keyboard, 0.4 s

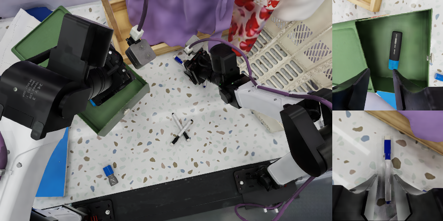R 75 740 293, -62 56 55, 67 0 74, 28. L -152 486 164, 7 88 47, 58 34 -74, 39. Camera 758, 0 98 18, 100 0 0

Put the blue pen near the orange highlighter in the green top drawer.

R> f6 k1 x1 L> r6 s33 i2 q15 l6
